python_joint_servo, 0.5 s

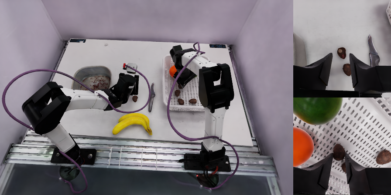R joints 17 120 93 -55 22 69, 410 -211 39, 23 -34 -91, -80 -60 2, 30. L joints -45 96 47 18 -34 -18, 360 63 91, 90 -11 -43, -13 -99 -1, 43. Camera -164 -49 821, 52 3 -85, 5 -100 -1
right.servo_j([0.305, 2.101, 1.619, -0.958, 0.392, 1.212])
right.gripper.move(0.030)
left.servo_j([-0.790, 1.667, 0.815, 0.314, -0.594, -0.308])
left.gripper.move(0.043)

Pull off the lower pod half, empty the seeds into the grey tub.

right.servo_j([0.289, 2.062, 1.790, -1.152, 0.315, 1.145])
right.gripper.move(0.025)
left.servo_j([-0.791, 1.667, 0.814, 0.316, -0.594, -0.308])
